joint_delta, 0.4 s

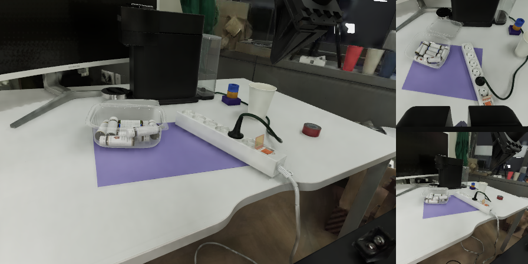R joints -8 76 71 -39 -6 -7, 345 -37 256, 72 0 -69, 2 -100 1, 0. Camera 58 271 308, 76 -48 -43, -49 -87 10

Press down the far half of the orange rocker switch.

R431585474532427390500
